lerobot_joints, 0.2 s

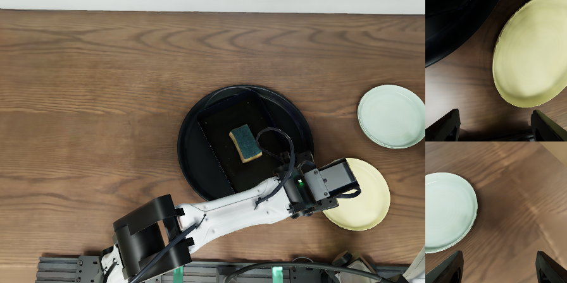R joints -51 66 42 -18 -11 -9, 242 -491 181, 61 -44 -66, -59 -81 0, 55. L joints -68 114 89 -41 3 -83, 172 -195 115, 11 -39 -91, 22 -89 41, 54. Camera 31 22 915, 32 2 -95, 3 -100 -1
{"right_j1.pos": -50.7, "right_j2.pos": 65.8, "right_j3.pos": 41.9, "right_j4.pos": -18.0, "right_j5.pos": -11.1, "right_j6.pos": -9.1, "right_grip.pos": 57, "left_j1.pos": -68.3, "left_j2.pos": 113.6, "left_j3.pos": 89.3, "left_j4.pos": -41.3, "left_j5.pos": 3.1, "left_j6.pos": -82.6, "left_grip.pos": 57}

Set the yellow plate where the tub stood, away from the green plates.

{"right_j1.pos": -53.0, "right_j2.pos": 68.1, "right_j3.pos": 44.3, "right_j4.pos": -17.0, "right_j5.pos": -10.0, "right_j6.pos": -7.5, "right_grip.pos": 57, "left_j1.pos": -68.6, "left_j2.pos": 115.2, "left_j3.pos": 89.6, "left_j4.pos": -41.4, "left_j5.pos": 2.7, "left_j6.pos": -83.2, "left_grip.pos": 57}
